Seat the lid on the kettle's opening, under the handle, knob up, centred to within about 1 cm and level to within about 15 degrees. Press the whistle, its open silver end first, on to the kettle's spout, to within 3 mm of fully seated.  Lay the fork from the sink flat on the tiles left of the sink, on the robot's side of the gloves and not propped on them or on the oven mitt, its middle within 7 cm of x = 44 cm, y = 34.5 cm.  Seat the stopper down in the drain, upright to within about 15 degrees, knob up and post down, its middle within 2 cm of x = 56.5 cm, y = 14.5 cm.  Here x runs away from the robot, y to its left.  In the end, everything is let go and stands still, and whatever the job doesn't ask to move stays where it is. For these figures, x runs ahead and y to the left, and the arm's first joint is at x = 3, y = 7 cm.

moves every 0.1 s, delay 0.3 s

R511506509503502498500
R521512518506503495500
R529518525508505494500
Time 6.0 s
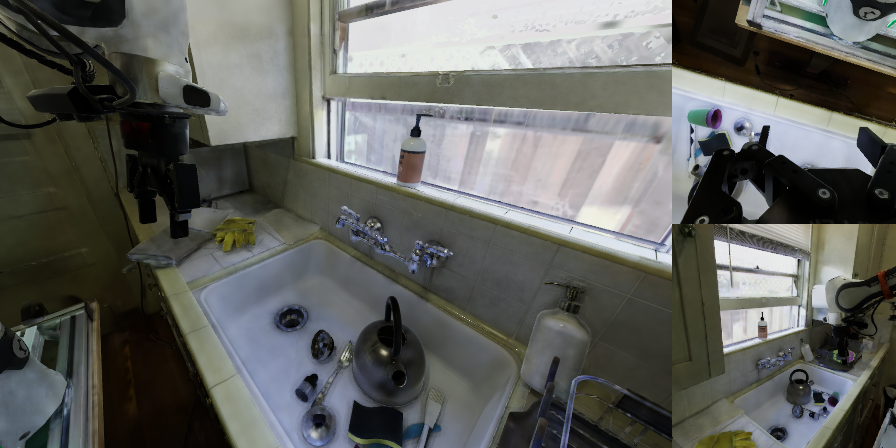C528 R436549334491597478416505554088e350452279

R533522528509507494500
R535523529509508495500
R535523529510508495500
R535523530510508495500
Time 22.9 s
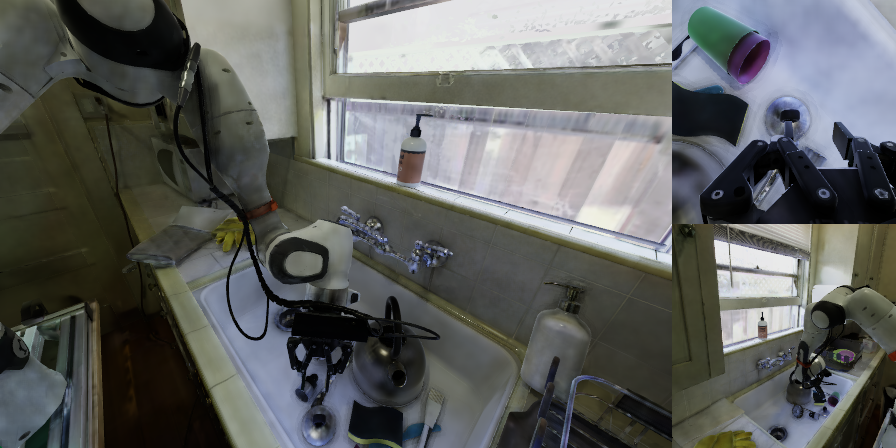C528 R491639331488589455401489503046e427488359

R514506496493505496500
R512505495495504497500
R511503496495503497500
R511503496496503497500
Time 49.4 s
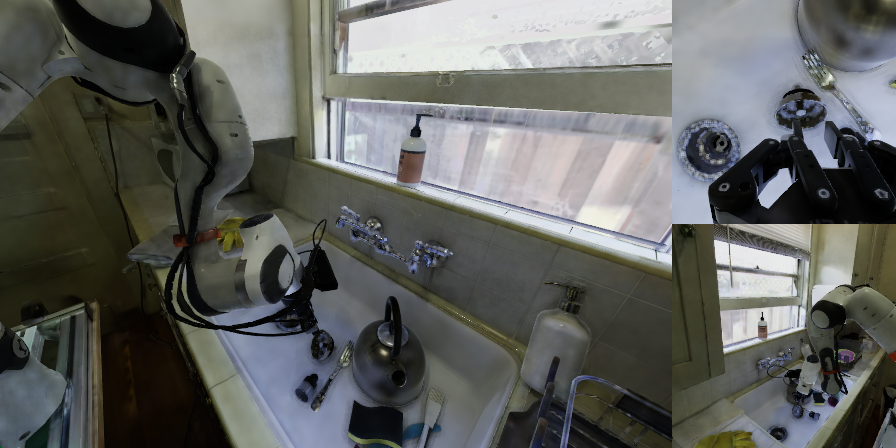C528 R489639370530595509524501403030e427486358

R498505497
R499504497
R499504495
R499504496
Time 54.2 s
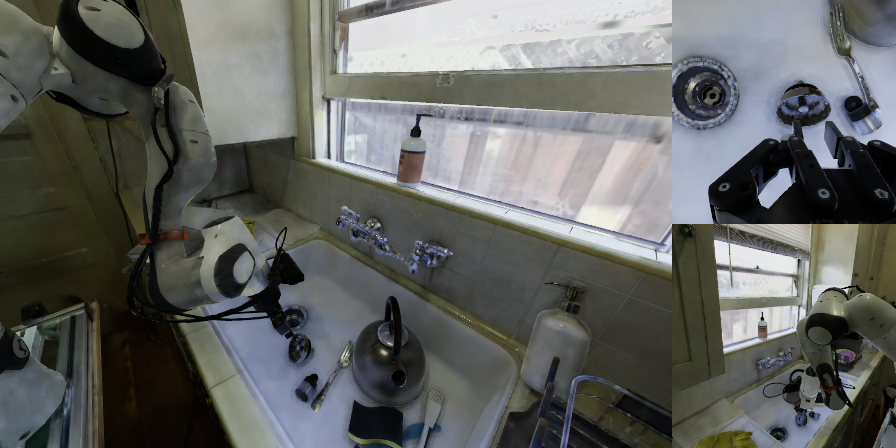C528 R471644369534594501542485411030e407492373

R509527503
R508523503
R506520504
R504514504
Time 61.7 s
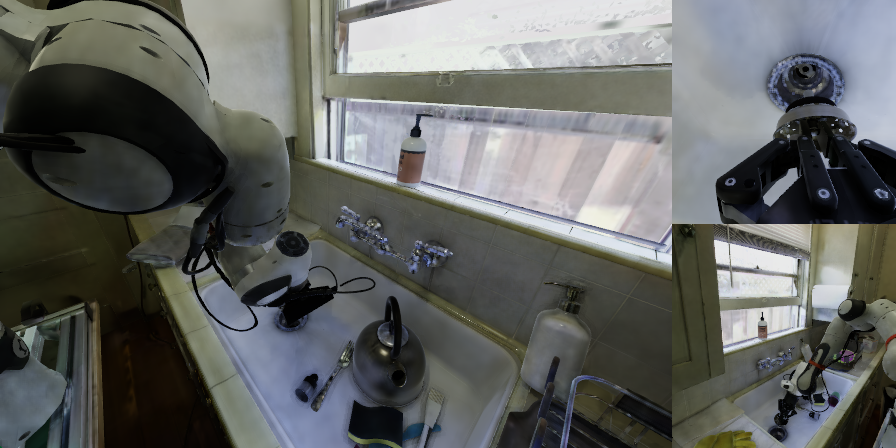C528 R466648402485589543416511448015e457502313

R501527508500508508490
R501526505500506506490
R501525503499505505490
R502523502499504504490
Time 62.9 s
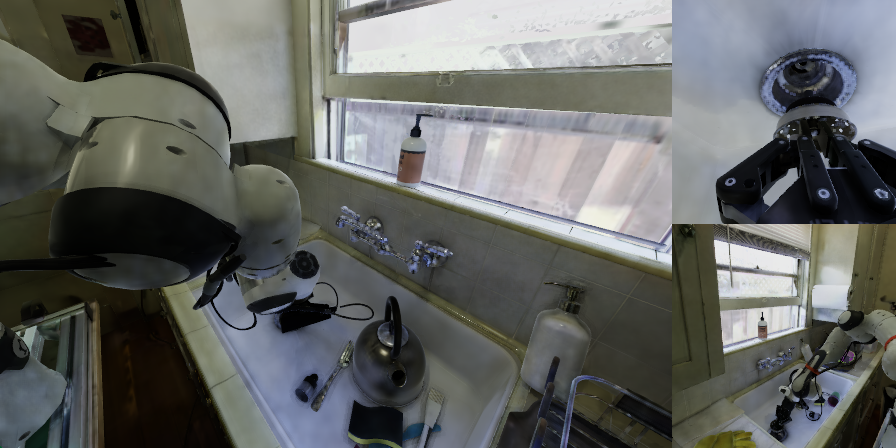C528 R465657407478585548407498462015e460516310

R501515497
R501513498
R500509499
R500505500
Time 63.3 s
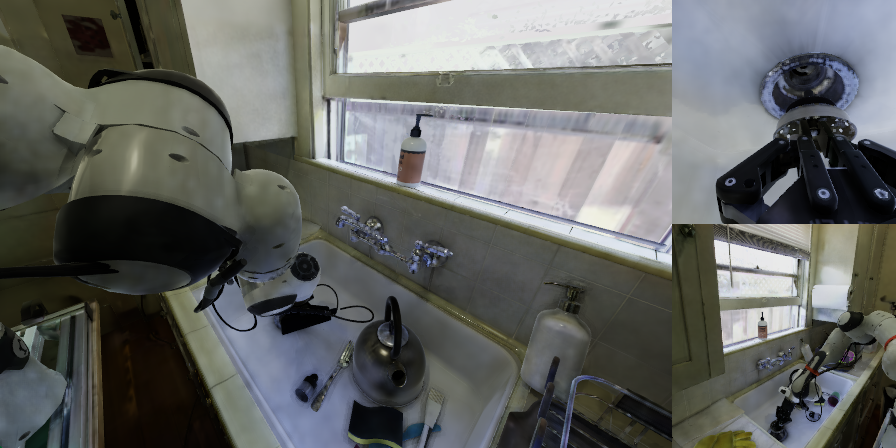C528 R465659407478585548407498463015e460517310

hold
hold
R500498499
R500497499
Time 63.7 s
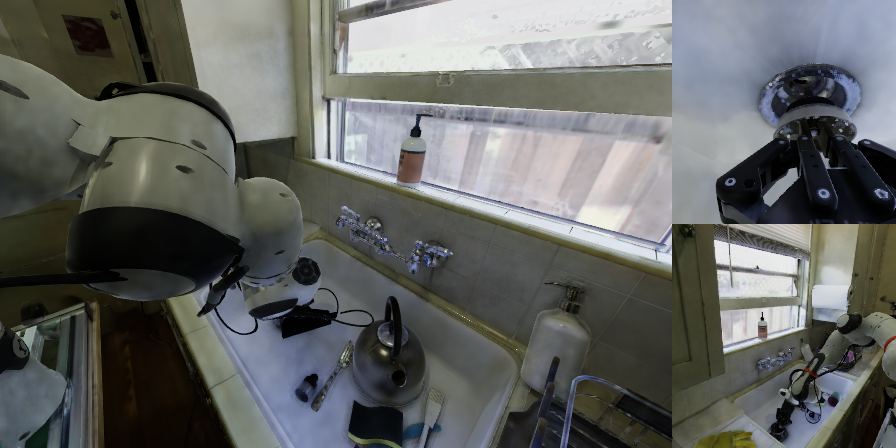C528 R465662407478585547407497463015e461519311

R500497499
R500497499
R500498499
R500498499
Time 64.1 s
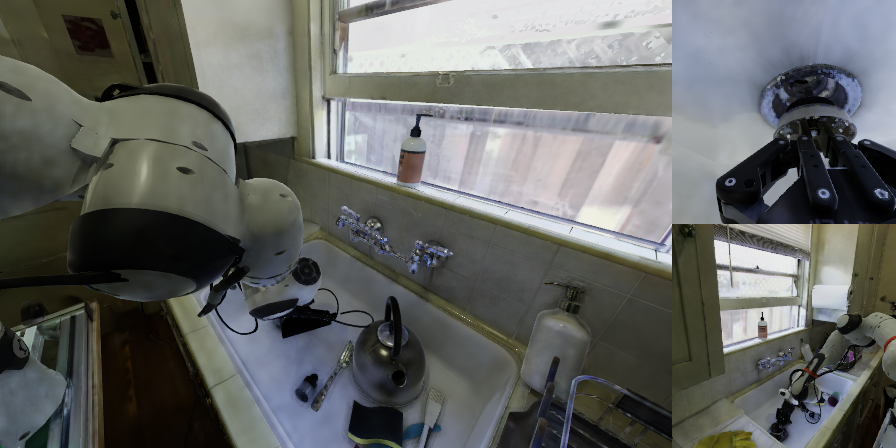C528 R465663407478585547407496464015e461520311

R500498499
R500498499
R500498499
R500498499
R499498499
R499499499
R498499499
R498499499
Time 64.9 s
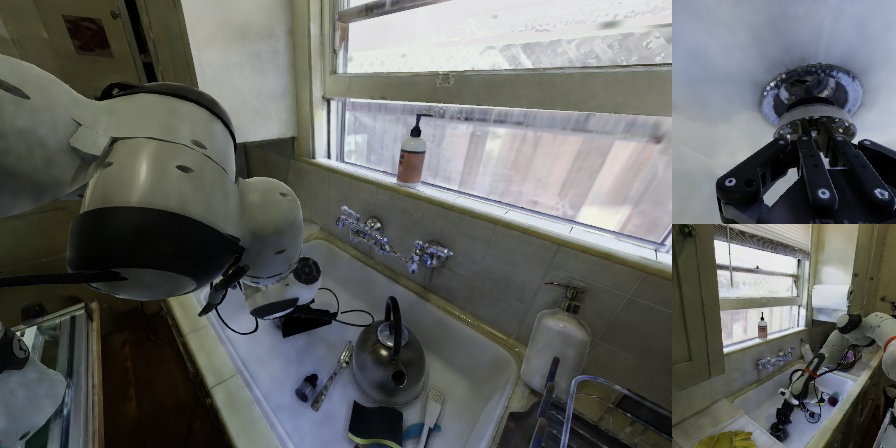C528 R466662407478585547407496463015e461519311

R498499499
hold
hold
hold
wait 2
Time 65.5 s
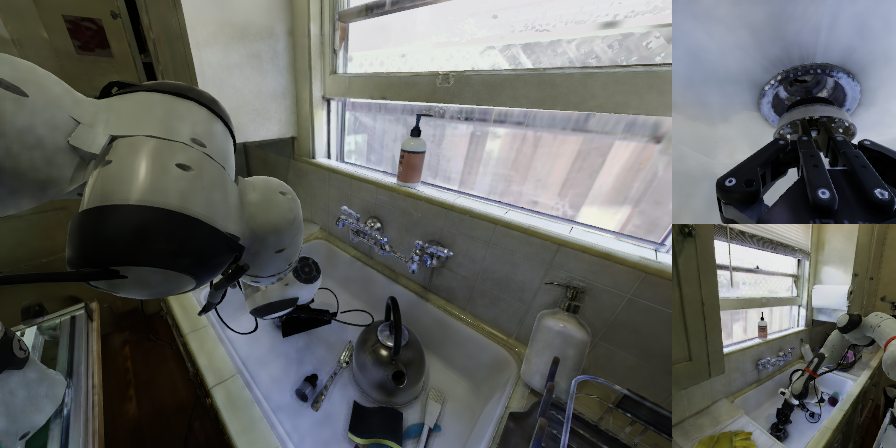C528 R465662407478585547407496463015e460519311

hold
R500509500501500500490
R500517500502500501490
R500518500
R500522502503500501490
R501525504503499501490
R502525506504499500490
R503524507504499500490
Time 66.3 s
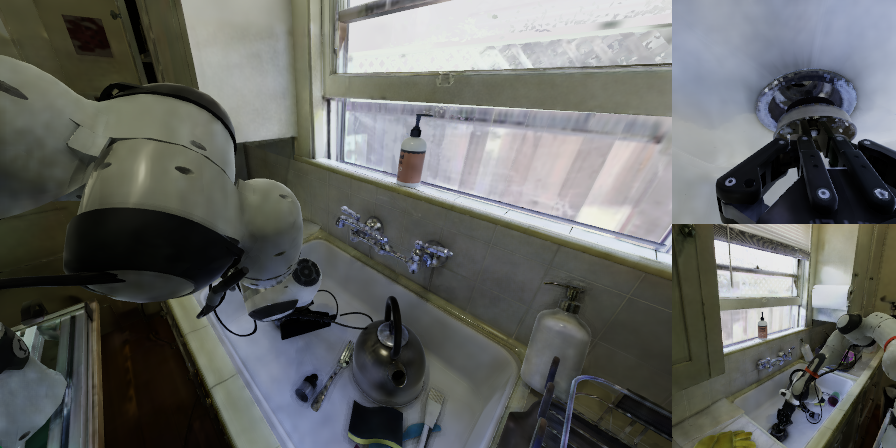C528 R465663405477585547407495464015e461520311

R503522507505499501490
R503520506506499502490
R503516506504498503490
R503512507501499503490
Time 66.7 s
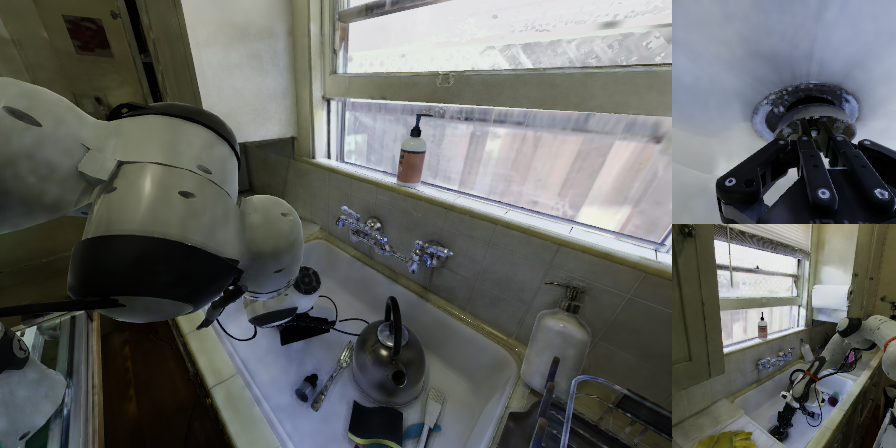C528 R464668405476585548407494464015e461524310

R503511506499498499490
R502511506497498496490
R501510506499499494490
R502510505501499493490
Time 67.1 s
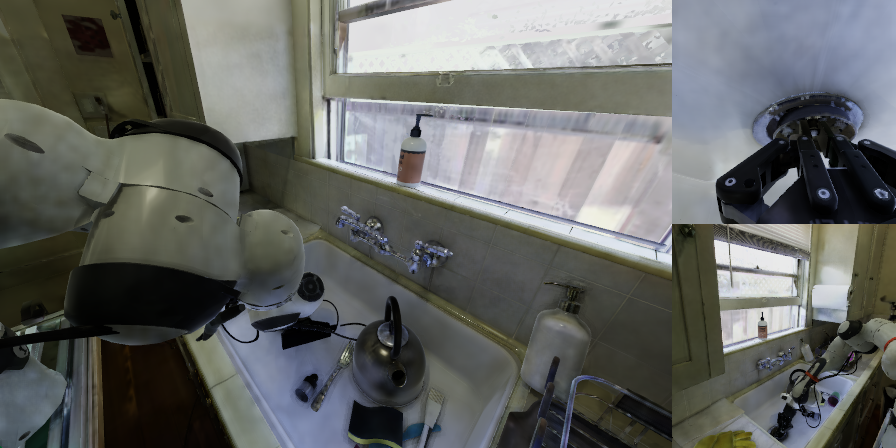C528 R465670405474584549407492464015e461528308

R503507504504500495490
R503506503506500498490
R502506502506500501490
R501506503505500504490
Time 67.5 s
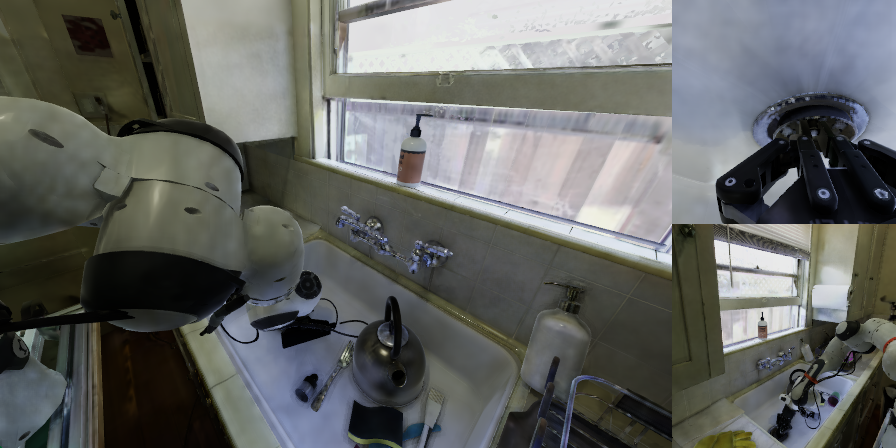C528 R465671406477585548407495463015e461528311

R499506504502500505490
R500507504499499504490
R500508504497499500490
R500509504496499497490
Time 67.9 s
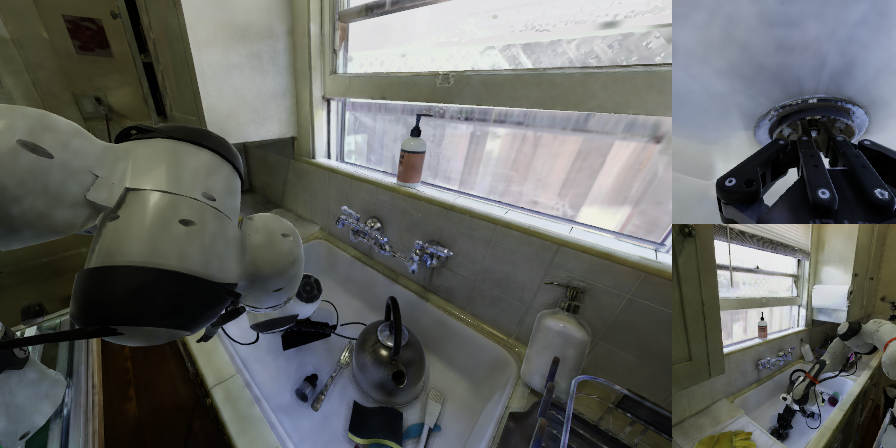C528 R465671405476583550407495464015e461529309

R501509504498500495490
R502507504501500493490
R503506503504501495490
R502505502506501498490
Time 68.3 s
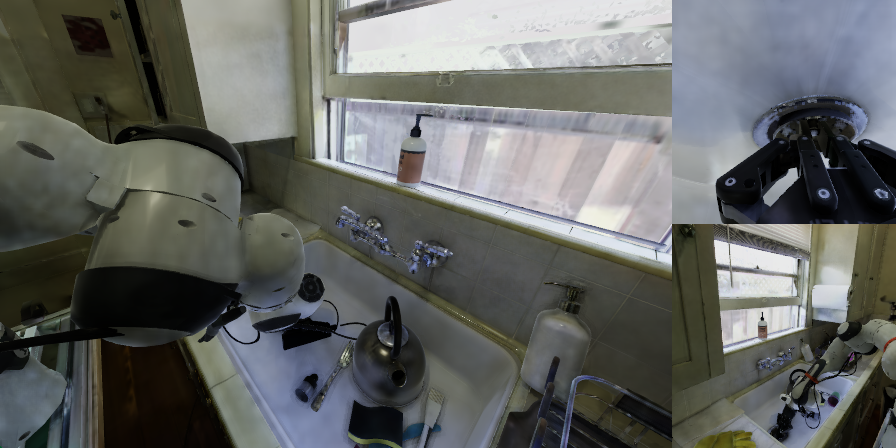C528 R464671406475584548407493463015e461529309

R502506501504500500490
R501508502502500502490
R500508504
R499510504
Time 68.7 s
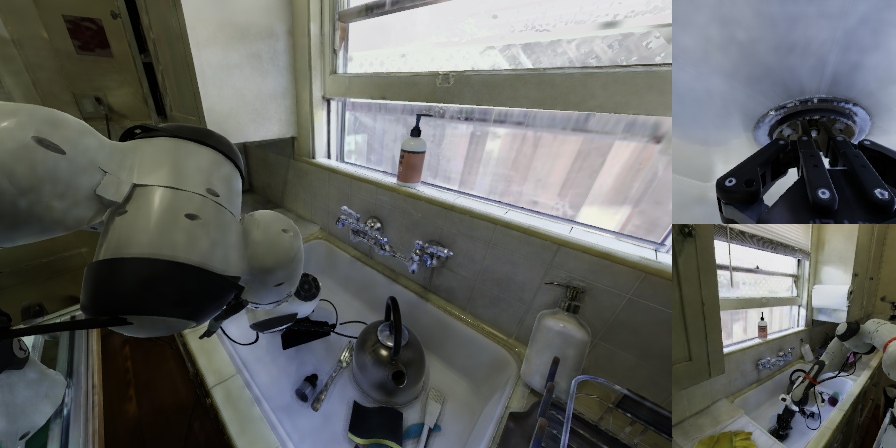C528 R465672406478584549407496464015e461529310

R500510504
R500510504
R500510504
R500510504e499510503
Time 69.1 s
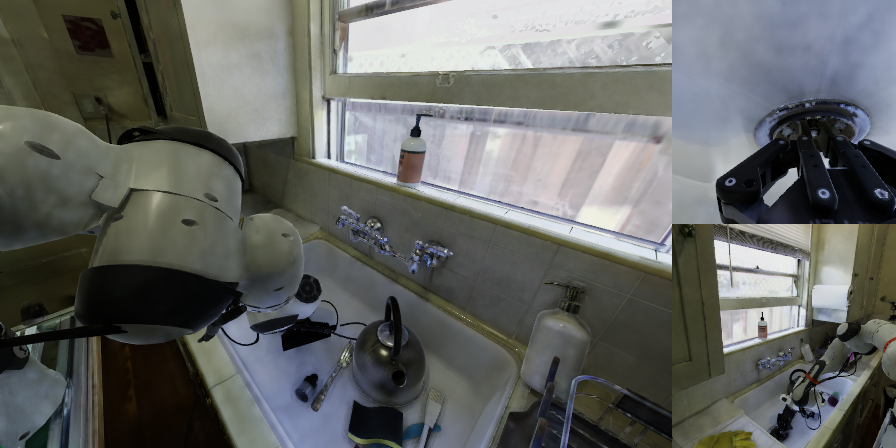C528 R465672406477584549407496464015e461530309

R500510504e499510503
R500509503
R500507503
R500506501
R500506501
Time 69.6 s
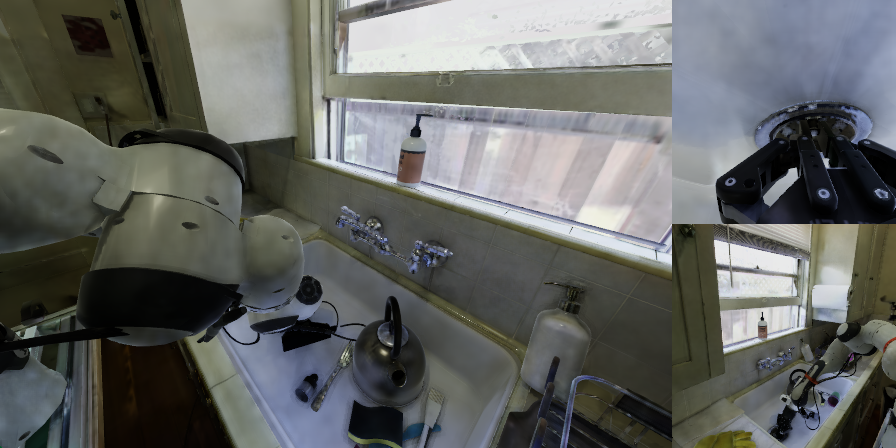C528 R465673406476584550407495464015e461530310

R500506501
R500494501
R500483501
R500471501
R500461500
R499464497
R498472494
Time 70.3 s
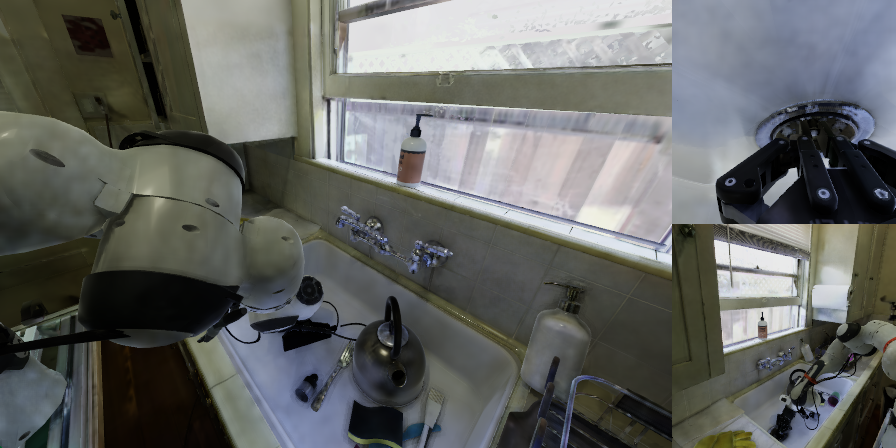C528 R465672407476583550407495463015e461530309

R496481493
R495487494
R495490495
R495491496
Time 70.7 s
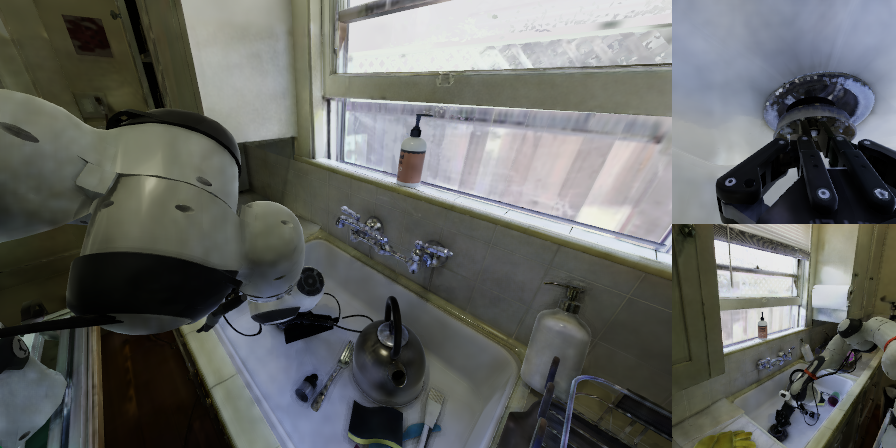C528 R466666408477583551407497463015e461526309

R497491496
R499492497
R501495498
R501498500
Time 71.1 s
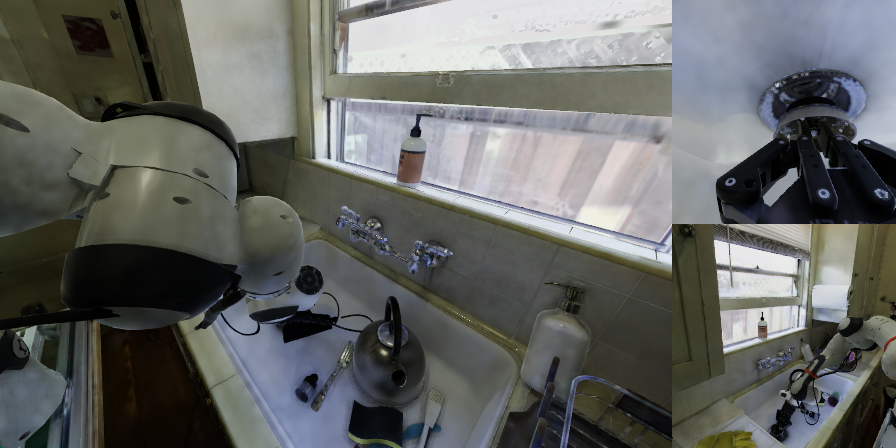C528 R465664407476583550407496463015e461524308

hold
R500502501
R500503501
R501503501
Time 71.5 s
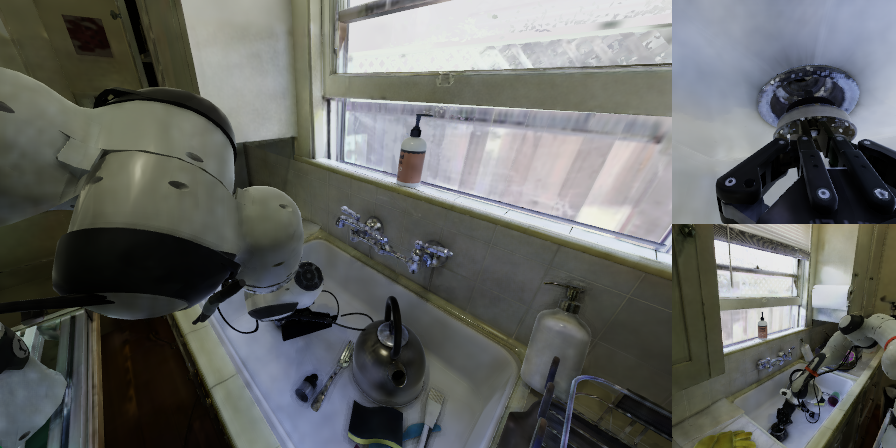C528 R465662406476583550407495463015e461521308

R501503501
R501503501
R501503501
R501503501
R501502501
R501502502
R501502502
R501502502
R502502502
R502501501
R502501501
hold
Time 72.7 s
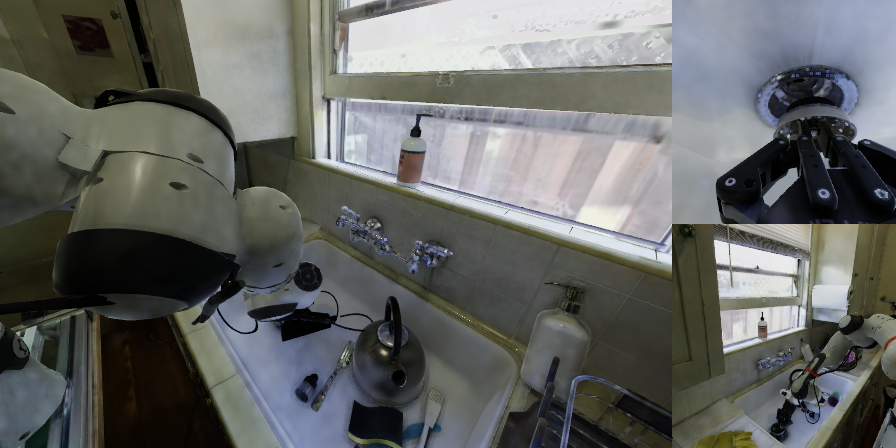C528 R465662406476583550407495463015e461521308

hold
hold
hold
R499508500
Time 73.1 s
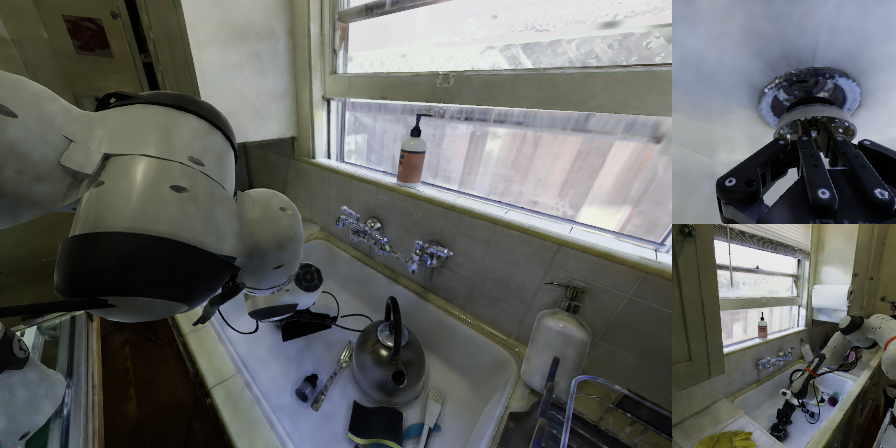C528 R465663406476583550407495464015e461522308

R499516500
R499516500
R500519500
R500518500
R501518500
R501515499
R502513500502498500490
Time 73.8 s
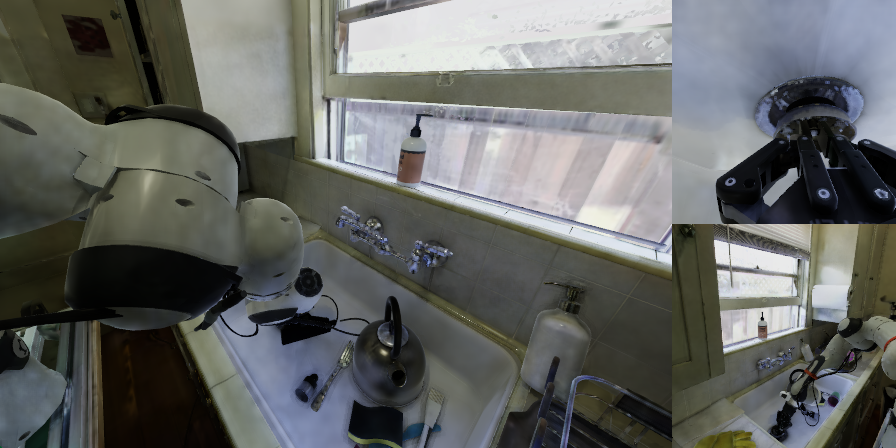C528 R465667406476583550407494465015e461525309

R502511500504498501490
R502508500504498498490
R501504499504498496490
R500501500501498495490
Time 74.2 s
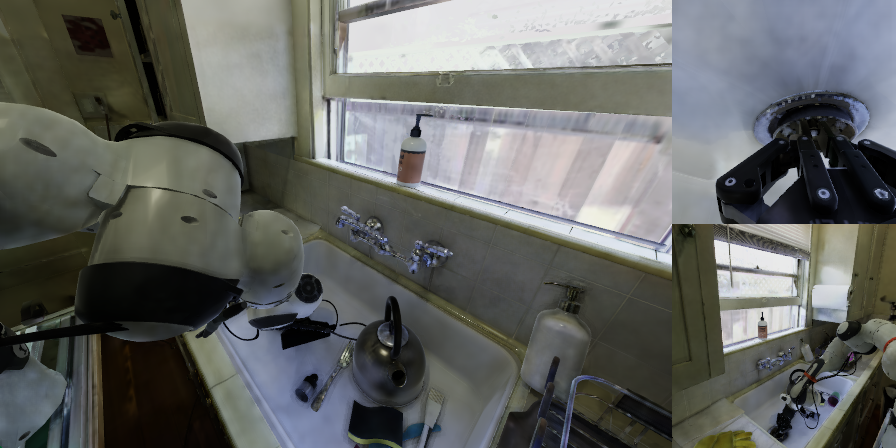C528 R465671407476583550407494465015e461529309

R500500499497498494490
R498500498494498498490
R497500496492498501490
R500498495495499505490
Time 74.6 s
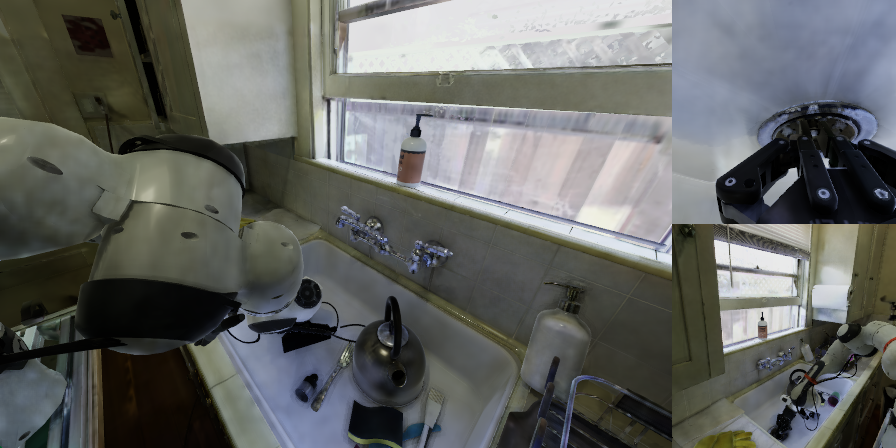C528 R466673407478583552406497465015e460532309

R499496495498499508490
R499496495502500507490
R499496496505500505490
R498497496505501500490
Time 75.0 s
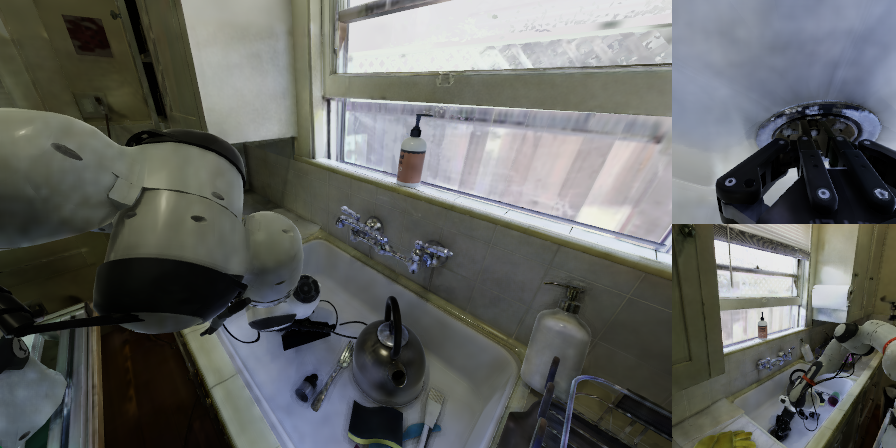C528 R465674407478584549407497463015e460531312

R498499496505500496490
R498499497501499495490
R498498497497499495490
R498498496494498498490
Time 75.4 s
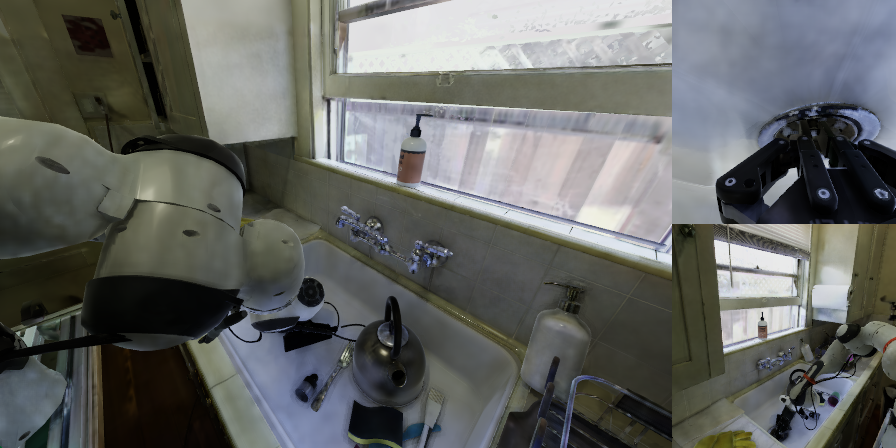C528 R466674407476583551407495464015e460532310

R498497496492498501490
R499496496495499505490
R498497496497499508490
R499498495500499505490
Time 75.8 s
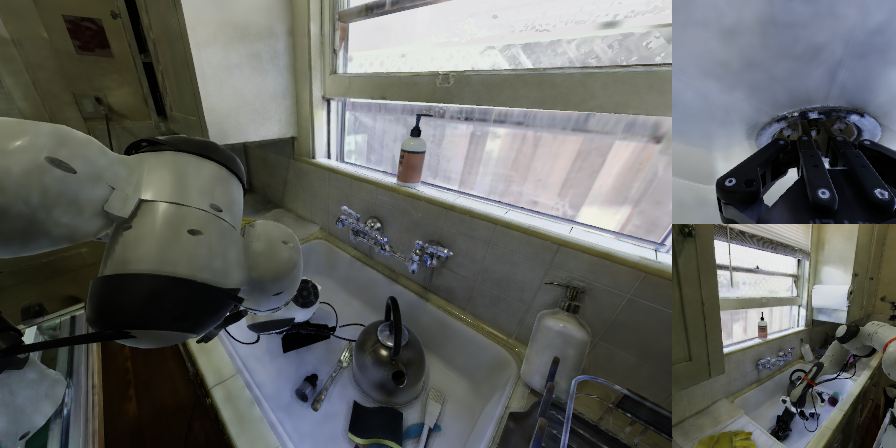C528 R465674407479584551407498464015e460532311

R499499496501500501490
R498501496
R498502496
R498501496
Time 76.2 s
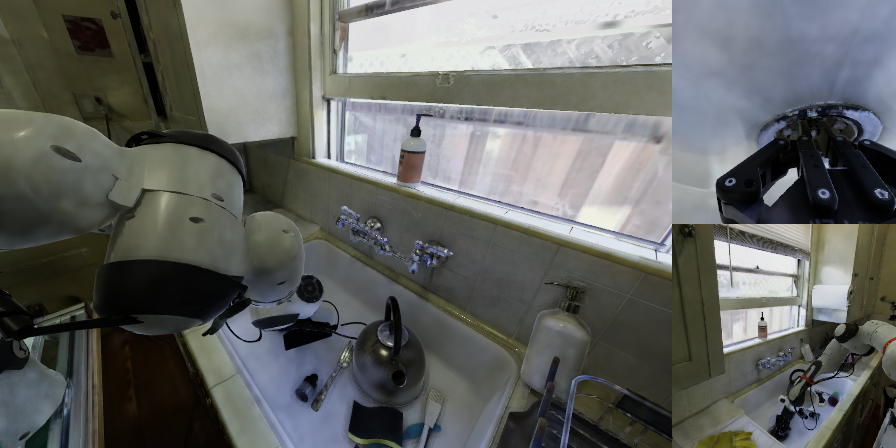C528 R465674407476584548407495463015e460531313

R498501496
R498501496
R498501496
R498501496
R498501496
R498501496
R498501496
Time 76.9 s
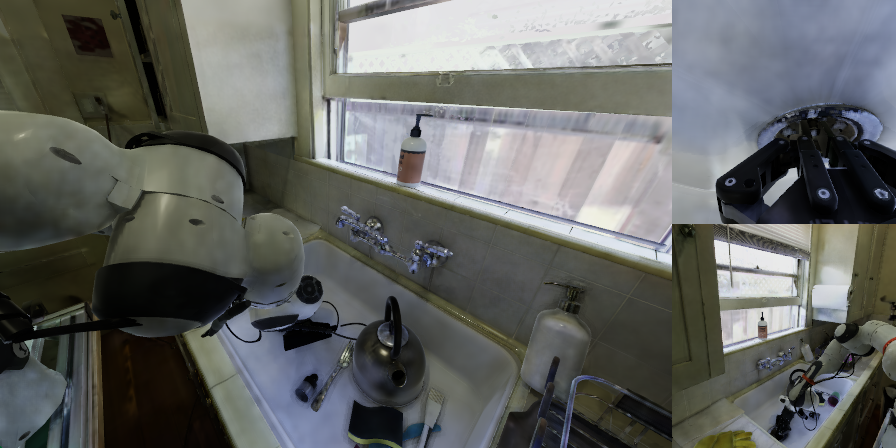C528 R465674407477584549407495464015e460531312

R498501496
R498501497
R499501497
R499501497
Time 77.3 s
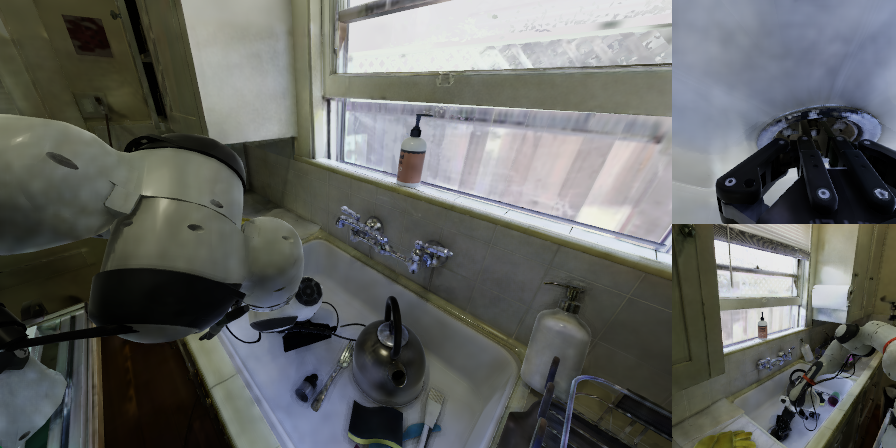C528 R465674407477584550407496464015e460532311

R499500497500499501514
R499500497500499501514
R499500497499499501514
R500500499500500500506
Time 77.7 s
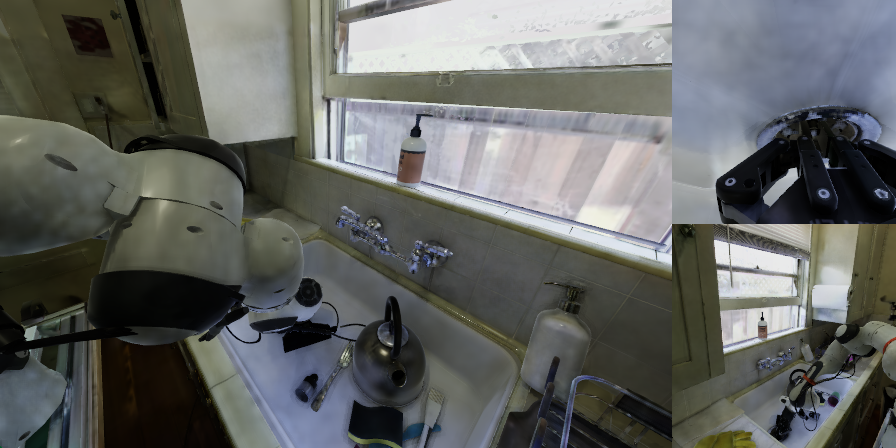C528 R465674407477583550407496463015e460532311

R502499502
R501499502
R501499502
R501499502
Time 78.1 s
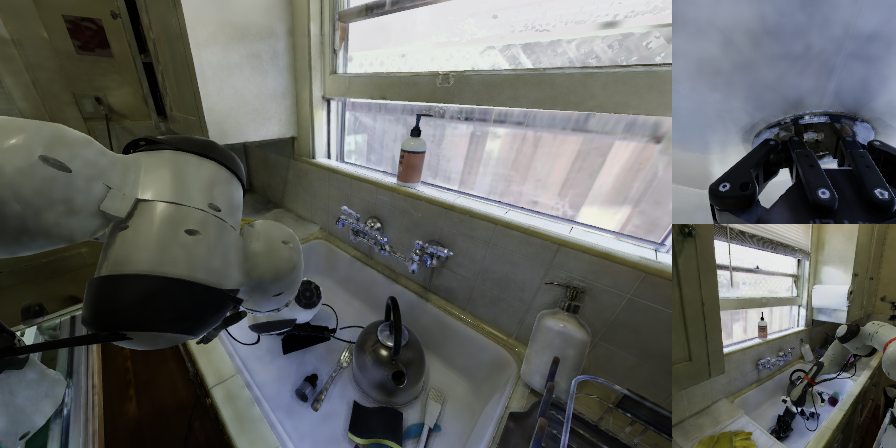C528 R465675406476583550407496463029e460532310

R501499502
R501499502
R501499502
R504490497
R507481491
R509471486
R509463481
R504467484
R499475488
R495483494
R493489498
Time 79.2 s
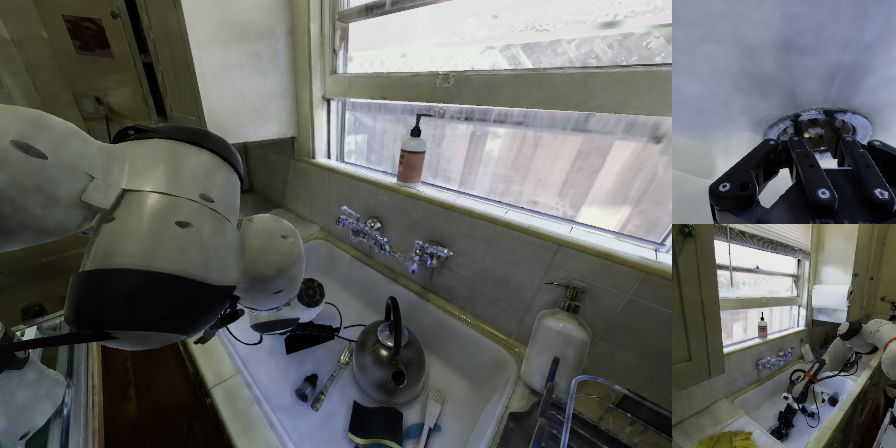C528 R468670403478584550407497464029e461528307

R495492500
R498495500
R501497499
R502499499
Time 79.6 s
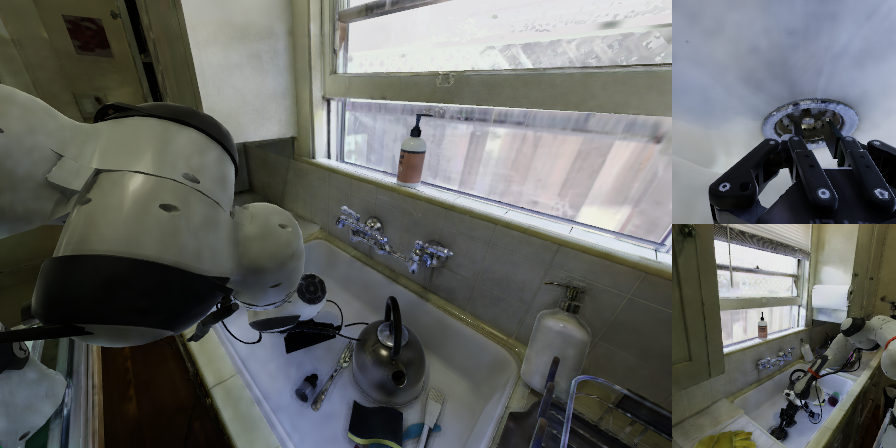C528 R468666401477584550407497463029e461524305

R502500500
hold
hold
hold
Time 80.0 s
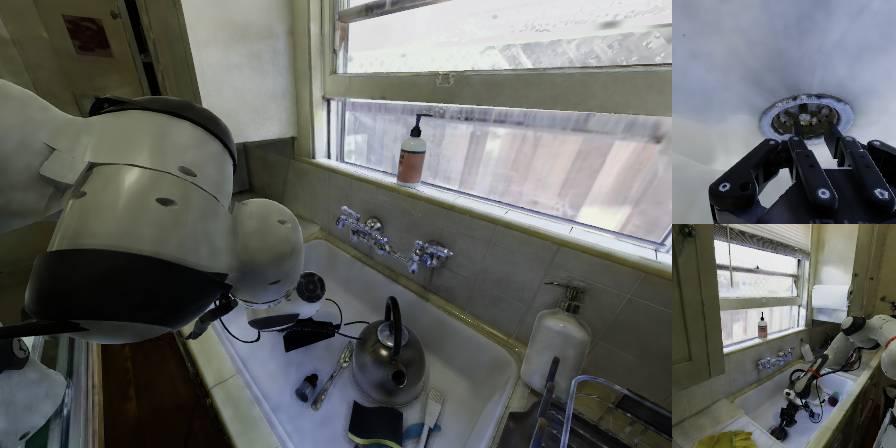C528 R467665400477583550407496463029e461523304

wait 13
R509497489494506501500
R518492477489511503500
R526487466484516503500
R530482459481518502500
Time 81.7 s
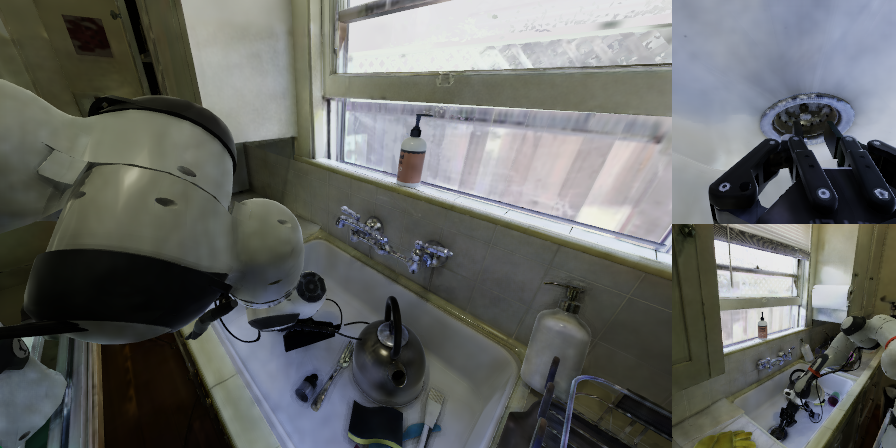C528 R468665401477583550407495464029e461522305

R529478455480518502500
R526476453480519502500
R516480464485513501500
R515481462486514500500
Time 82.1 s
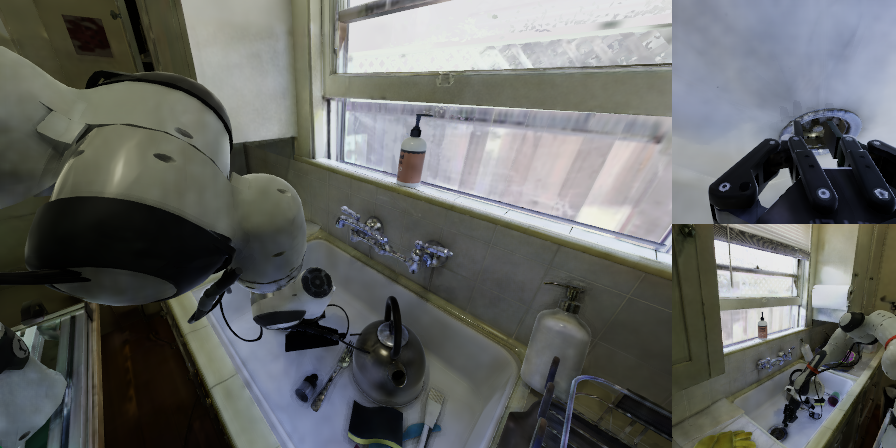C528 R475664394481588543403488481029e460515308

R515482460485516500500
R519482454484519500500
R522480452483521500500
R523477452483522499500
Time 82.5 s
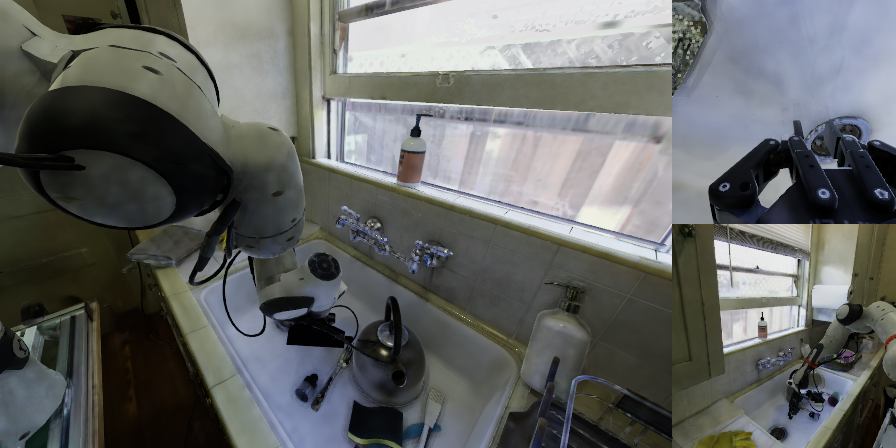C528 R483659385486593533401485499029e458504315

R523476453483522498500
R520477455484521497500
R517479460486519497500
R512483465489516498500
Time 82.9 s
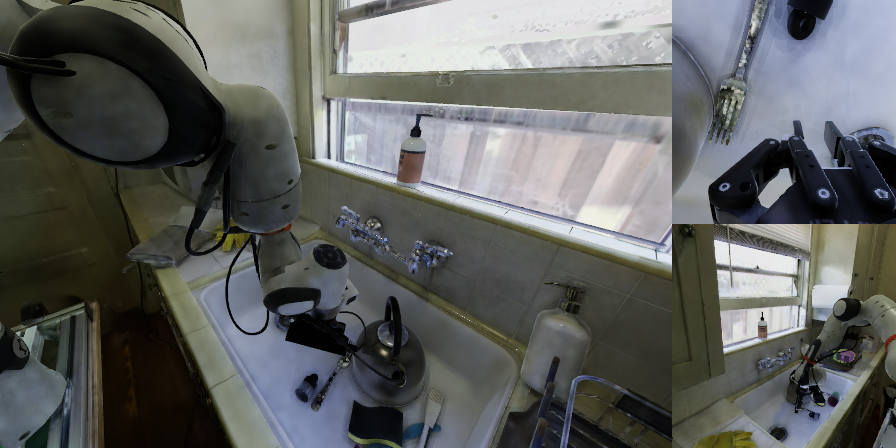C528 R491655373491598520403487522029e454496322

R505488474492511499500
R503490476494510499500
R503492477495509499500
R503492477495508499500
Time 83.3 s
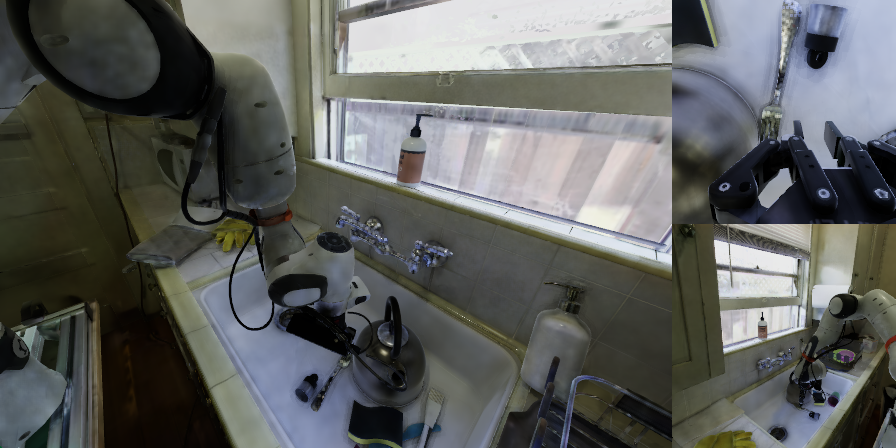C528 R498650364497600509409494540029e449490329

R502492479495507499500
R501492481495506499500
R500492483496506500500
R499493483496506500500
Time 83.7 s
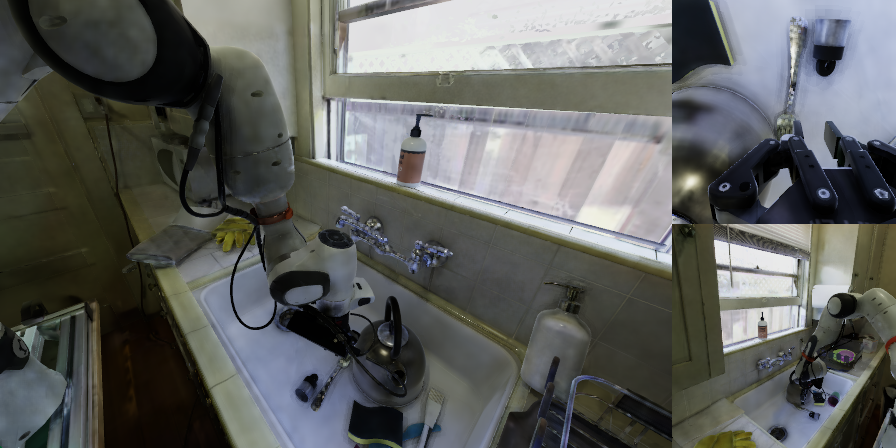C528 R501649360499600505412497548029e447488331

R500493483496506500500
R499494484497504500500
R498495487498503500500
R496496489
